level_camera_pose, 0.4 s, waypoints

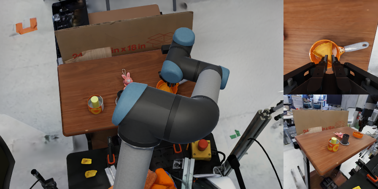R 124 1296 767, -9 99 -6, 98 10 19, 10. Camera 1364, 0 88 48, 100 0 0
R531824442491599494598510519010

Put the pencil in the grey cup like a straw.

R533819437492596473599510505023
